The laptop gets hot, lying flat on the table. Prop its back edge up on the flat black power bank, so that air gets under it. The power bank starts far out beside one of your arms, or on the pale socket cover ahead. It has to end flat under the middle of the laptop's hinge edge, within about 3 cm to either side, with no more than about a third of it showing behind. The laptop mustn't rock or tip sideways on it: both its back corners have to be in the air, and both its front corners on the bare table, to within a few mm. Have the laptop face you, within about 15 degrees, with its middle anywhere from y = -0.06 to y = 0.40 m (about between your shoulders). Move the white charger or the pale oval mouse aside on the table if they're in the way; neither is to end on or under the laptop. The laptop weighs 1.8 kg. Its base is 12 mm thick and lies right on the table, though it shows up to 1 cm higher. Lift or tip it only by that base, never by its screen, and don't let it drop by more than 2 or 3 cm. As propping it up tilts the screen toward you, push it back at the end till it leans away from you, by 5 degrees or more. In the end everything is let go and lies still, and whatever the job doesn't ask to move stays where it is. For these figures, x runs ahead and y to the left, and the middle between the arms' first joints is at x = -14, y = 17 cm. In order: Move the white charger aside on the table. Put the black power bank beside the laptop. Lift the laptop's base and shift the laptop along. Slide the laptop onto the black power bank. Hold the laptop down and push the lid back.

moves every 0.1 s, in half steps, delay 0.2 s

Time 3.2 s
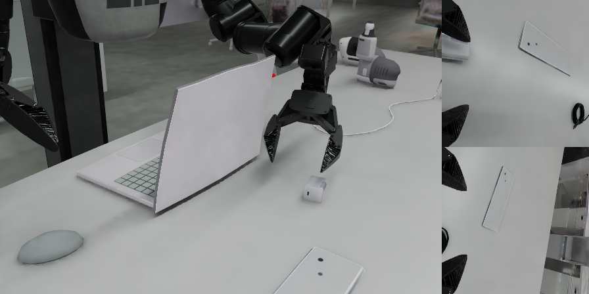C526 R456556344580557481477500403093e394551432 L540601429473571434407500538092e508545541

L543526501500504500500
L524538501
L510546499
L497532500
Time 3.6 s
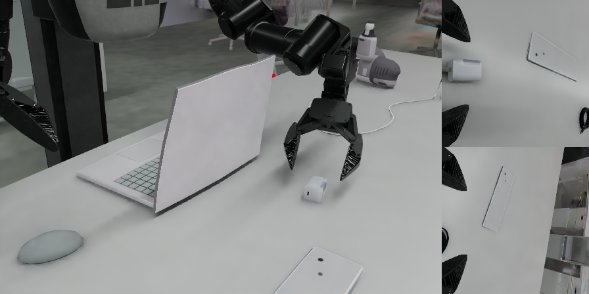C526 R456556344580557481477500403093e394551432 L549606429472570435409500540092e512543537

L497512500501500502460
L502498496500500500460
L499498496500500500460
L497498497500500500460
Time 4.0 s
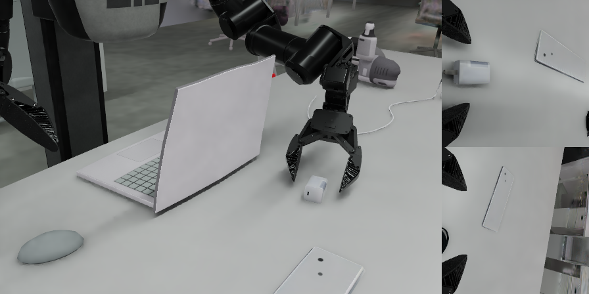C526 R456556344580557481477500403093e394551432 L549610430471571435408500540072e513543536

L499498498500500500460
L499500498500500500460
L500500500500500500467
L500500500500500500466
